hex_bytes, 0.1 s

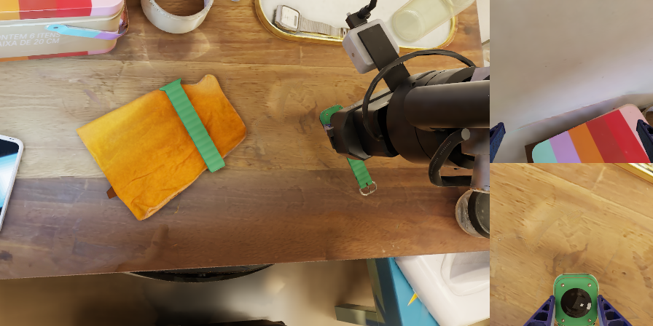R 299 641 176, -14 95 27, 88 0 47, 33. L -117 377 292, 19 57 80, 97 0 -23, 103. Camera 699, 27 95 18, 96 -27 0

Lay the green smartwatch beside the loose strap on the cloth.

8AD71B8388037F97FCD44800800800800800800000
